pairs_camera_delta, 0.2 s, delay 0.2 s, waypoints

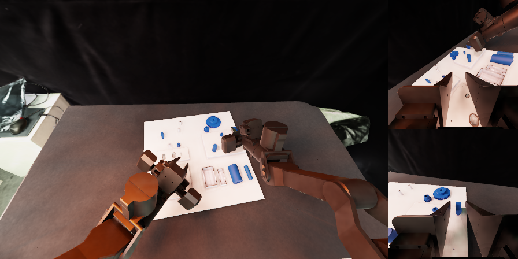R 162 -3 615, -30 -48 83, 95 -24 20, 29. L -37 100 480, 44 -46 77, 77 64 -6, 25. Camera 556, 1 -59 -81

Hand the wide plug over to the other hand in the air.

R: position x=+2 y=+0 z=-7 rotation rx=-12.1 ry=+3.8 rz=-2.5 grip=+1 | L: position x=+1 y=+0 z=-1 rotation rx=+0.0 ry=+0.2 rz=-0.1 grip=-1
